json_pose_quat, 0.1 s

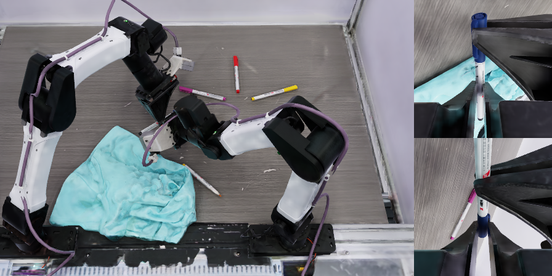R 313 -40 110, 68 51 -52, 41 33 85, 13. L 291 7 113, -27 -47 -84, -69 -52 51, 9. Camera -422 -101 1070, 56 -1 -83, -1 -100 0
{"right": {"position": [0.313, -0.040, 0.110], "rotation": [0.220, 0.383, 0.785, 0.435], "gripper": 0.013}, "left": {"position": [0.291, 0.007, 0.113], "rotation": [0.279, 0.872, -0.402, -0.024], "gripper": 0.009}}

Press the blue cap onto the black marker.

{"right": {"position": [0.295, -0.013, 0.113], "rotation": [0.187, 0.358, 0.794, 0.455], "gripper": 0.000}, "left": {"position": [0.312, -0.013, 0.122], "rotation": [0.293, 0.863, -0.412, 0.015], "gripper": 0.000}}
